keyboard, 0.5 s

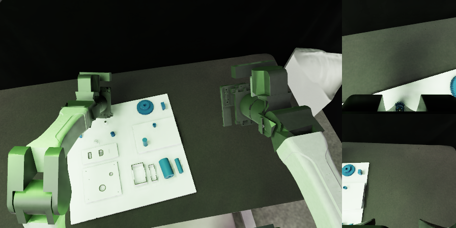R 179 606 361, -14 69 71, 98 0 19, 74. L -231 795 479, 2 75 66, 100 0 -3, 12. Camera 827, 0 86 51, 100 0 0

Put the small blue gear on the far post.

L> f5 w1 k4 x12
